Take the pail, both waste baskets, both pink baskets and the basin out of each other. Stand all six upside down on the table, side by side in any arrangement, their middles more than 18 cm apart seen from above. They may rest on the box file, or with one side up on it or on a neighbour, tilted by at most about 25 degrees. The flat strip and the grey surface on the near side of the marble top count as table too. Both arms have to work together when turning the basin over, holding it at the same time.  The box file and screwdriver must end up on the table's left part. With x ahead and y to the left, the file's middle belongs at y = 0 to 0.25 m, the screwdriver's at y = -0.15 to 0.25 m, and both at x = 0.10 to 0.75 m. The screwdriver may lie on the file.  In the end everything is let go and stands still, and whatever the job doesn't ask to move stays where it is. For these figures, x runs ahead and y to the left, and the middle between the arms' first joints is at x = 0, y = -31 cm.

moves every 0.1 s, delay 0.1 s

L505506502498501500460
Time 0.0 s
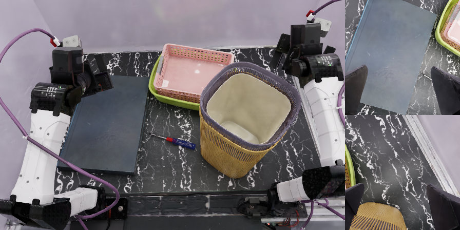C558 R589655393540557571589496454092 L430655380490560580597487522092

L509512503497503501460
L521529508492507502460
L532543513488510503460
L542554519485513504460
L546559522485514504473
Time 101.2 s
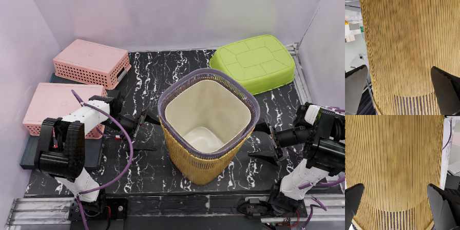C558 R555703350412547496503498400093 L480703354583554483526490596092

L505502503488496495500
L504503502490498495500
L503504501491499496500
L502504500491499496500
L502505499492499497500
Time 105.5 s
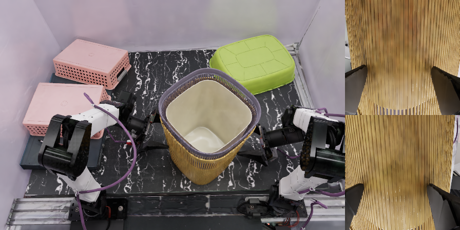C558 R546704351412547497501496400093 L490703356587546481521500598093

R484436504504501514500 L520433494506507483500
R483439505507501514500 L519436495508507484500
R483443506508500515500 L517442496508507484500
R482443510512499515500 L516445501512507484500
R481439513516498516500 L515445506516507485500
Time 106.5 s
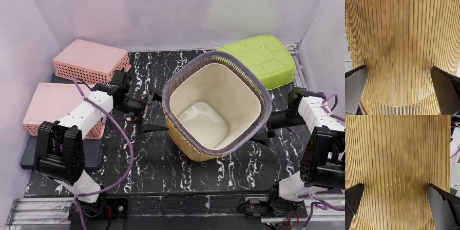C558 R547690363414551510502523403093 L490684365589545492521475594093

R462451525531488519500 L507468527532505486500
R455449529533485519500 L503471532534504487500
R451448531535482519500 L501472535534504487500
R449448531536481519500 L501471538535504488500
R449448529537480519500 L503469538536505488500
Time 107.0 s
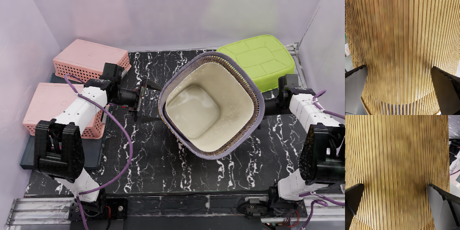C558 R541690377415549520506547412093 L484682375590544505518451585093

R453447526538479518500 L509468538537506488500
R457447524539479517500 L514468538538508488500
R458447523540479516500 L519468539538509489500
R458448522541478515500 L521469540538510489500
R456449521541477514500 L522469540538510489500
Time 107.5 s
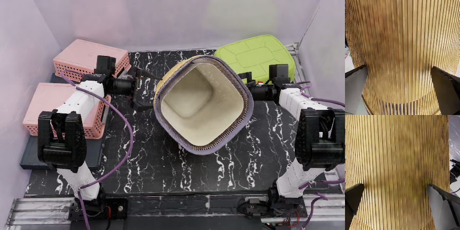C558 R537691395414540531506569428093 L480683390590539518518429568093

R453450520542476512500 L523470539539510489500
R452451516543476511500 L525470536539511489500
R451451512544475510500 L527469533540511490500
R450451507545475510500 L529471527539512490500
R449451502545475509500 L530473521539512490500
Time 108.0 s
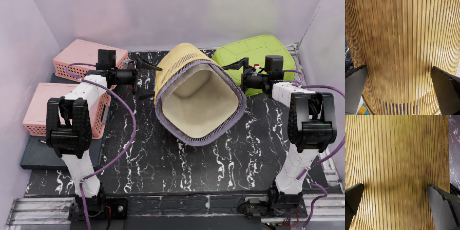C558 R536693412414530540506585448093 L480687406590533527518413547093

R449449490539475508500 L531469510533513491500
R450446480533475507500 L532465501526513491500
R449444472528474506500 L532461494521512492500
R449444470526474506500 L532460492519512492500
R449446469524474506500 L532462490517512492500
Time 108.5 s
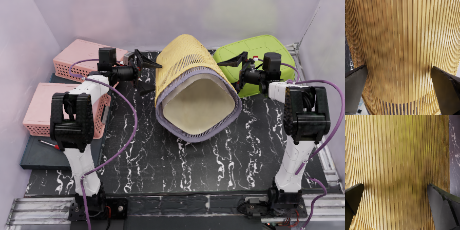C558 R536694419414523545506593463093 L479689412591528531518407532093

R449447468523474506500 L532463490516512492500
R449448467522474506500 L532463489515512492500
R449448467522474506500 L532464489515512492500
R449449467522474506500 L532464489515512492500
R449449467521474506500 L532464489515512492500
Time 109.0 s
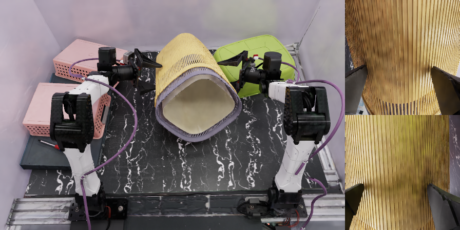C558 R536694419414522545506593465093 L479689413591527532518406530093

R449449467521474506500 L532464488514512492500
R449450467521474505500 L532464488514512492500
R450450467521474505500 L533464488514512492500
R500500500500500500500 L500500500500500500500
hold
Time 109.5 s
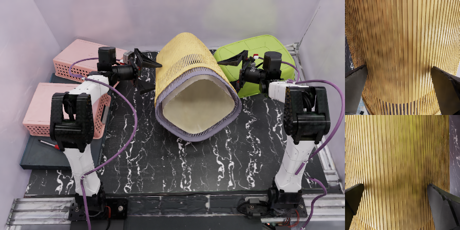C558 R536694420414522545506594466093 L479689413591527532518406529093

R496498498 L501500499
R494489499505498501500 L503495500503501499500
R493479501509497501500 L504493501504501498500
R493476501510497501500 L505492501504502498500
R493475502510497502500 L505491502505502498500
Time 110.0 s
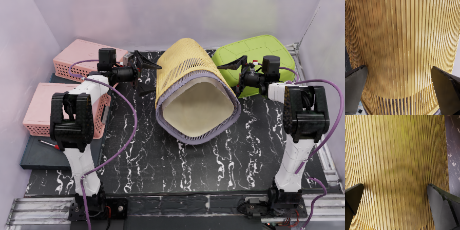C558 R536699419414527544507590458093 L479691412590530531519407533093

R493475502510497502500 L504491502505501498500
R493473498512495502500 L506490500506501497500
R493471494513492503500 L507489498506501497500
R488470487513489504500 L512490494506501497500
R482468479514485505500 L517491489505502497500
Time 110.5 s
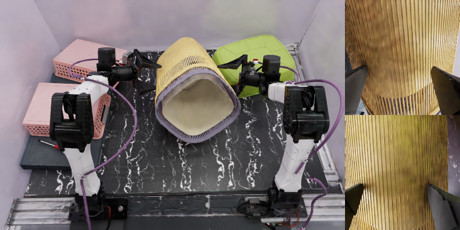C558 R536698419414525545507592461093 L479690413590528533518406529093

R478466475514482506500 L520487486506503497500
R474465470513479507500 L524481485507504497500
R473466468511479507500 L525474486508504496500
R472467467510479507500 L526468486510505496500
R473469468508479506500 L526467486509506496500
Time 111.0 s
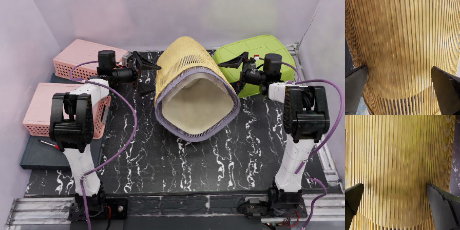C558 R536696420414521546507595470093 L479691413590526536517405528093

R473471468506480506500 L526468486509507496500
R473473468505480506500 L527470485507507496500
R473473469504481506500 L527471484507507496500
R473473469504481506500 L527471484507507496500
R473473469504481506500 L526472484507508496500
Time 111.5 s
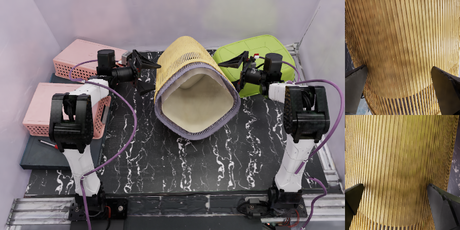C558 R536695420413520545507596472093 L479690414589525537516405526093

R473473469504481506500 L526473484506508497500
R473473469504481506500 L526473483506508497500
R473473469504481506500 L526473483506508497500
R473473469504481506500 L527473483506508497500
R473474471503479505500 L528471484505508499500
R473474472501477505500 L530469484503509500500
R473475475499475504500 L532467485501509503500
R474477478498474504500 L534465486500509505500
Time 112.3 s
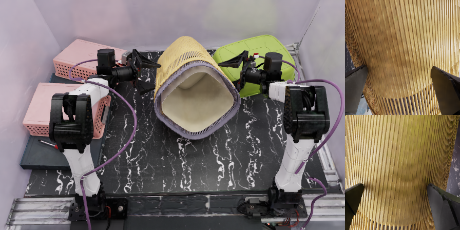C558 R536694420412521543508595471093 L479689414589526537517405527093

R474483479498474503500 L535467486501509506500
R474491478497475503500 L536472485500510506500
R474497473497477504500 L534477483501510503500
R473499471498479504500 L533481483503510502500
R473499471500481504500 L532484483504510499500
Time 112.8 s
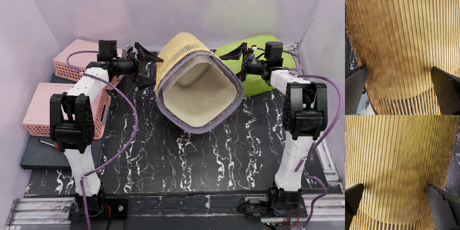C558 R536690422409523535512594469093 L480685415587536535525409533093

R473495473501482505500 L532482485506510498500
R473491475502483505500 L531479487507510497500
R473489476503483506500 L531477488508510496500
R473489476503483506500 L531477488508510496500
R473489476503483506500 L532477488508510496500
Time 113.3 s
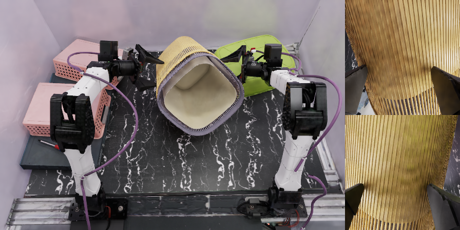C558 R536692421409525533513593467093 L480686414586539534526410535093

R473489476503483506500 L531477488508510496500
R472490477505483506500 L530479488510511496500
R471492477507484506500 L530482488512511496500
R470491479513484506500 L529482490517512496500
R468489480518485505500 L528482492522513495500
R467488480523485505500 L527483494526514494500
R466486481526486504500 L526484495529514493500
R465483482528487503500 L524484495531515492500
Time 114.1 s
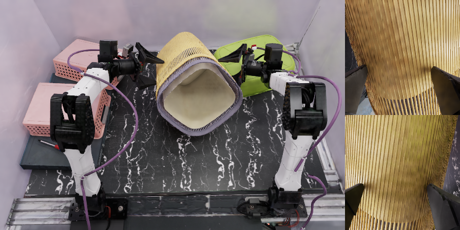C558 R537691422409520536512597479093 L480686416586535537528407523093

R464480483530487502500 L522483495532515491500
R463477483530488501500 L521482494532516491500
R462477484530489500500 L521481493532517491500
R463477482529490499500 L523479489533517492500
R465477481528491499500 L524476485534518492500
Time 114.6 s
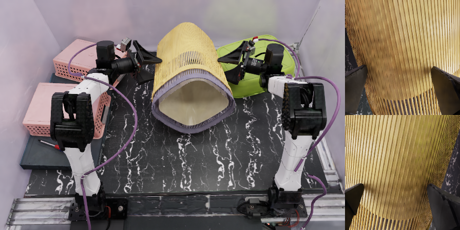C558 R535688423409509540514599508093 L478685421588521542525403496093

R466475474528491499500 L527473475534518493500
R467472469528492499500 L529469467534519494500
R467468458530491498500 L530466455533520496500
R467462451531491498500 L531461446533521497500
R467457446533490498500 L531456438533522498500
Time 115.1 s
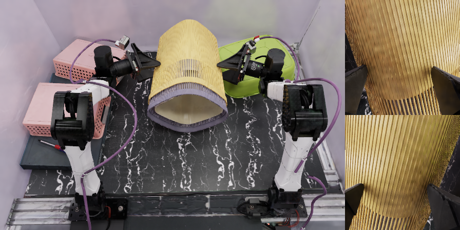C558 R535687419409504540516595528093 L477685420590508542522407471093

R467457456529490498500 L531456445529520499500
R467457455530489498500 L532457443529520499500
R470461451529488497500 L532461438528521501500
R471472455523489497500 L532471442523520501500
R473473451522488496500 L533472438522521502500
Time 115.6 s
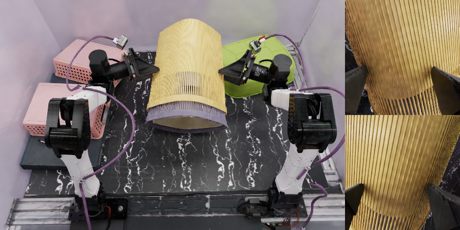C558 R535679408408498539519586548093 L478677410593501537520416450093

R475472447524488495500 L534471435524522503500
R475478453519489496500 L534477440518521502500
R477480448520488495500 L534479434519522503500
R478487461515489496500 L534488444514520503500
R480492453516489494500 L534495436515521504500
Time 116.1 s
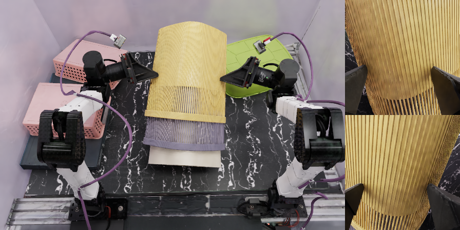C558 R534671397407495536521574564093 L478668400595497531520429433093

R482491448519489493500 L534496431517522505500
R483492454517490494500 L533498437516522504500
R486491451521491493500 L531498434519522505500
R488493451523492492500 L530500434521522506500
R489497458519492493500 L528505440518520506500
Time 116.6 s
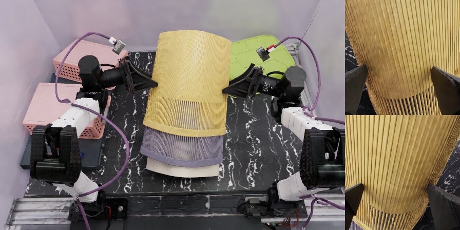C558 R534669384406496533523565572093 L479665389597497524518438424093

R490496456523492491500 L527505439521520506500
R492499456525493490500 L524509439522519506500
R495505450526494489500 L523517436524519507500
R497506447529494488500 L522518434527519508500
R498512450530494487500 L520524437526518508500
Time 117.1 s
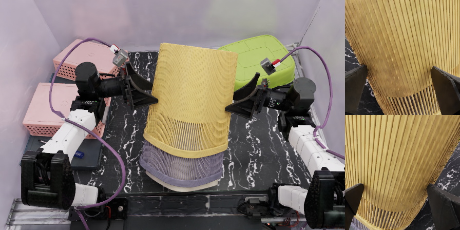C558 R535666367405499531526549583093 L480661373599500515514456411093

R499518454528494487500 L518531441525516509500
R501525459527495487500 L514539447524514509500
R502529462525496487500 L511543452523512509500
R501533468523496488500 L509546459521510508500
R500535473519496489500 L507543465517508507500
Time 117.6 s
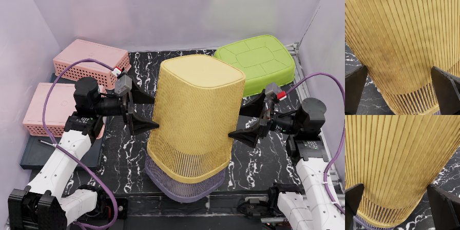C558 R537668350405503531531517594093 L482664356600505507508488401093

R499535479514497491500 L506540472514507506500
R498529488507497494500 L505531480507505505500
R499528492504498495500 L504528484505504504500
R498527495502499496500 L503525488505503503500
R498527498502501496500 L503524490506501503500
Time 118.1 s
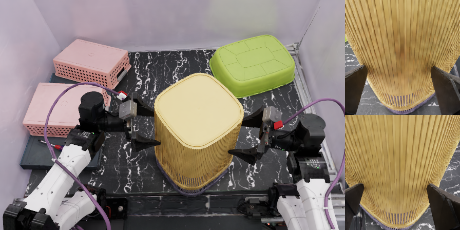C558 R536673341404505527527494596093 L483672348600509503502504400093

R497526500501503496500 L506521491506500503500
R496526502499503496500 L507520492506500503500
R496525503497503497500 L508519493503501503500
R498527503498503496500 L508522494503501503500
R499528502499502496500 L508524493504502503500
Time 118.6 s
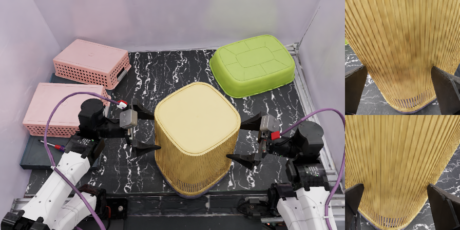C558 R535674339404504529528486595093 L483674346599509505504512401093

R498530501500501495500 L510526490504503503500
R499531503499502495500 L508527493503501504500
R500530504497501496500 L507526494501502504500
R501530505496500496500 L506524494499503504500
R502530504495500496500 L504524494499503504500
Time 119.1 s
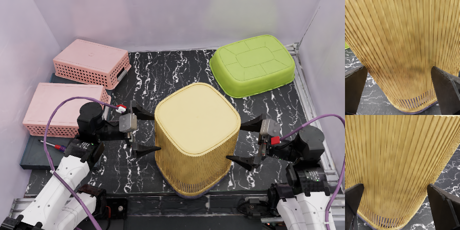C558 R535674338405503531530482594093 L483674346599508507506517402093

R502530504495500496500 L504525494499503504500
R502530504495500496500 L504524494499503504500
R502530504495500496500 L504524494499503504500
R502530504495500496500 L504525494499503504500
R502530504495500496500 L504524494499503504500
R502529504495500496500 L504524494499503504500
R502529504495500496500 L504524494499503504500
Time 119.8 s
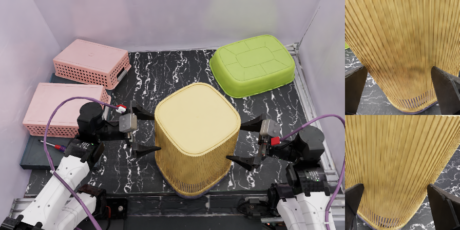C558 R535674338405503531530481594093 L483674346599508507506517402093

R502529504494500496500 L504524494499503504500
R498496499499499497500 L503490488504504502500
R495463493504498497500 L503455482510506500500
R496455494504498498500 L502449484508506500500
R498454496504498499500 L503449487506506499500
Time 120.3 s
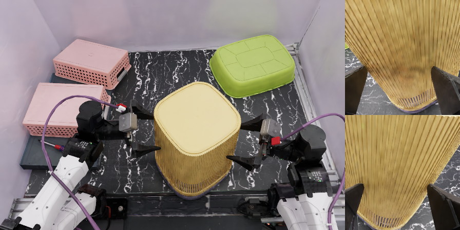C558 R535669337405504531530479593093 L483669345599509507505519402093

R498465499 L503461490503506499500
R499471501497498500500 L503467491500505500500
R499480502497498500500 L504477492499505500500
R499491503497498500500 L504487492499505500500
R499503503495498500500 L504499493498505501500
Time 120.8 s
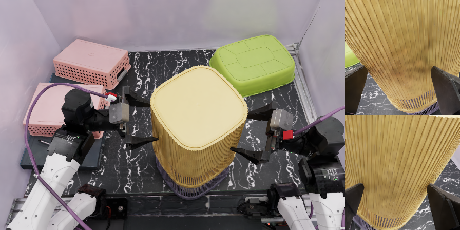C558 R535653335405501531530473592093 L483652343600506507505526404093

R499506504495498499500 L504503494497505501500
R499506504495498499500 L504503494497505501500
R499506504495498499500 L504502494498505501500
R499505504496498499500 L504502494498504501500
R499505504496498499500 L504501494498504501500
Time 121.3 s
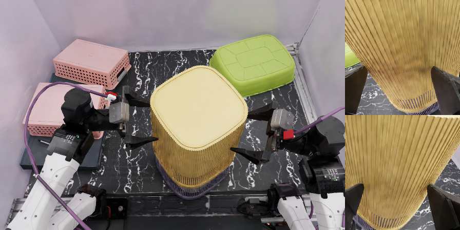C558 R535653335405501531530474592093 L483652343600506506505525403093

R496499511492498500500 L507496499495505501500
R494493518489498500500 L511491505491504502500
R494485517490498500500 L509483504492504501500
R495480513492498501500 L508477500494504500500
R496473506494498502500 L508470494496505499500
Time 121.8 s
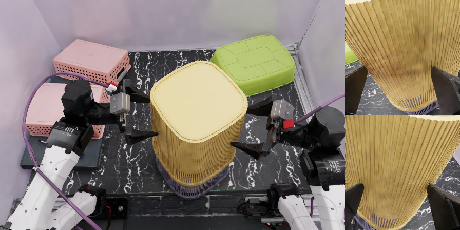C558 R534650338405503531530479593093 L483649346599508507505520402093

R496467502496498502500 L508463490498506498500
R497460502495498502500 L508456489497506498500
R497458503493497502500 L508455490495506498500
R497455505492497502500 L508452491493505498500
R497453506490497503500 L508450492492505498500
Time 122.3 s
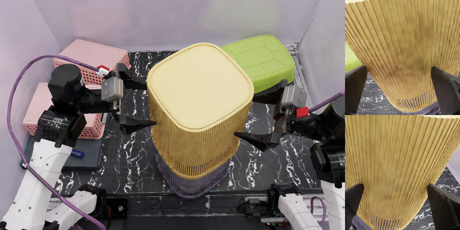C558 R534632336405500532531475592093 L482631345600505507505523403093

R497452507490497503500 L508448492492505498500
R497451508489497503500 L507447493491504498500
R497450512489497503500 L507447497490504498500
R496450515489497503500 L506448500490503498500
R494465536488496503500 L505459518490503498500
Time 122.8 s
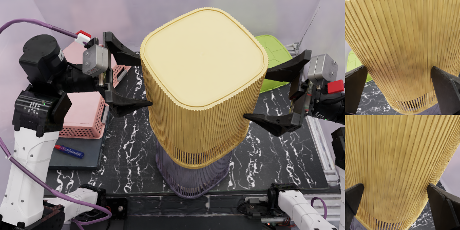C558 R534606334405495531531472591093 L482606343600500505505526404093

R491480555486495504500 L504471534490502498500
R488509579482494504500 L505501556486502499500
R485528594480494503500 L507522571484501499500
R484524591487494504500 L506518568490501498500
R483512581495494505500 L506506562497501496500
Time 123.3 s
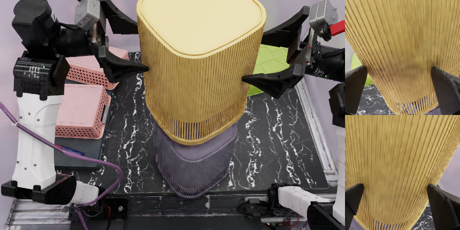C558 R533599353404493529530482594093 L480598360600498507507516402093

R481499570502495506500 L507493554504501494500
R480493565505495506500 L508486548508501494500
R478492564506496506500 L509485548508501493500
R476493566505496507500 L510487551507500493500
R474504567502495507500 L511497553505500493500
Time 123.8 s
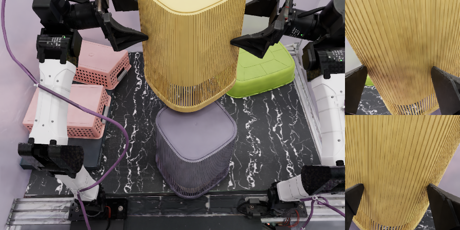C558 R531601381404490524526483595093 L478601387599494510511515402093

R473513567500495507500 L513504554503500493500
R471534566496495506500 L516525553498500495500
R470550564493496504500 L518542551495500496500
R469560555493496502500 L519549542495501498500
R468565548494496502500 L521552535497501498500
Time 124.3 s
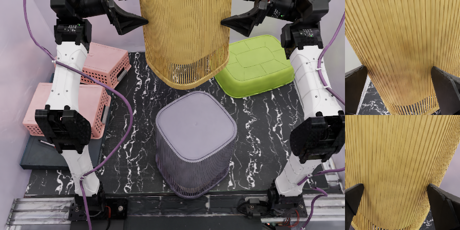C558 R528610407403486521523484596093 L475612412599491512513514402093

R468563542496497501500 L522553531
R467561539499496501500 L523553528500501499500
R466552537502496501500 L523548527503501499500
R464546536505496502500 L524544527505501499500
R463547536505497501500 L524540528507501499500
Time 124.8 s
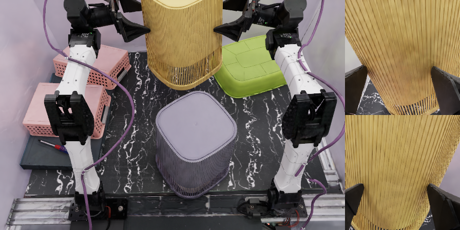C558 R527631423403487520521487597093 L474633426599492515515510402093

R462548536505497501500 L525537528508501499500
R461551536504497501500 L526539527507501500500
R461553535504497501500 L528539527507501500500
R460557534502497501500 L528542526506502500500
R459560532501497500500 L529546525505502501500
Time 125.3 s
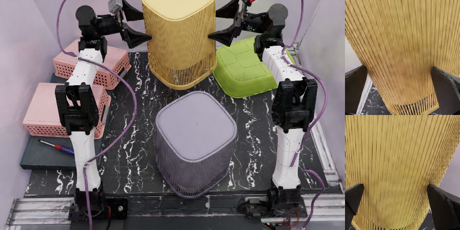C558 R525651438402488517519485597093 L472653440598492517518512402093

R458561529500497499500 L530547522504502501500
R457561526500497499500 L531547519504502502500
R456556521500497498500 L532543515503503503500
R456552517500497498500 L534540512503503503500
R456546513500497498500 L534535508502504503500
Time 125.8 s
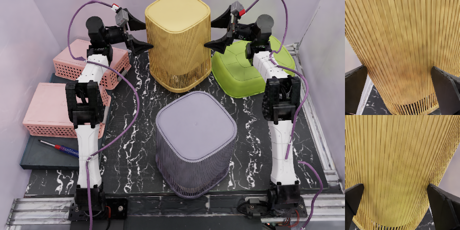C558 R524673450402491516517484597093 L471673452598495519519514403093

R455542510500497498500 L535533505501504503500
R455536506499497499500 L535529502501505502500
R455532503499497499500 L536526500500505502500
R456522499 L536518496500505502500
R456517496 L536513493499505501500
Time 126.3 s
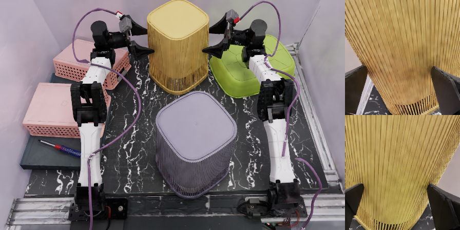C558 R523684456402493516517484597093 L471684456598497520520516403093

R456516495 L536513492499505501500
R456516495 L536513492499505501500
R456516494 L536513492499505501500
R456516494 L536513492499505501500
R456516494 L536513492499505501500
